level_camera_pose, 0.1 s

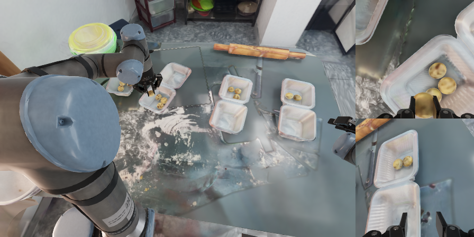R 563 663 342, -21 73 65, 82 50 -29, 40. L -169 679 543, 1 100 0, 94 -1 35, 24. Camera 781, -6 86 50, 100 6 0
R641666335479573565582550471040 L458670386501600500594499535024

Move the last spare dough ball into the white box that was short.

R641666335479573565582549471040 L458668386501600501594499535000
